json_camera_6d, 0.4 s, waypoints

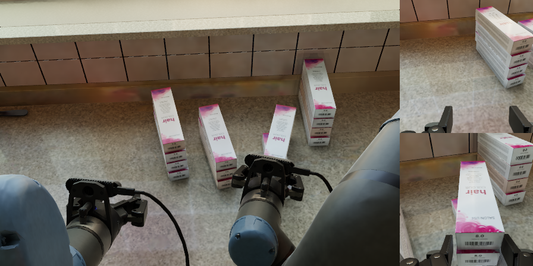R 153 75 1027, 25 -34 91, 96 18 -20, 57. L -155 121 945, 14 -27 95, 99 8 -12, 65. Camera 897, -4 -65 -76
{"right": {"position": [0.153, 0.075, 1.027], "rotation": [0.098, -0.923, -0.371, 0.963, 0.182, -0.198], "gripper": 0.057}, "left": {"position": [-0.155, 0.121, 0.945], "rotation": [0.044, -0.960, -0.276, 0.989, 0.080, -0.121], "gripper": 0.065}}

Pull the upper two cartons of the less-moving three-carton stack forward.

{"right": {"position": [0.153, 0.084, 1.034], "rotation": [0.103, -0.930, -0.354, 0.963, 0.182, -0.198], "gripper": 0.038}, "left": {"position": [-0.155, 0.121, 0.945], "rotation": [0.044, -0.961, -0.275, 0.989, 0.080, -0.121], "gripper": 0.066}}
